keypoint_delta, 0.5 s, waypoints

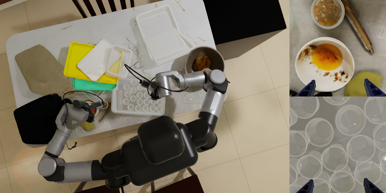R 69 1300 132, -15 99 -2, 41 8 91, 60. L -337 1285 5, 8 100 4, 45 0 -90, 59. Camera 1410, 0 100 8, 100 0 0

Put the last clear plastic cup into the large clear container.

R574486501512509509513496519 L500500500502500496498500504
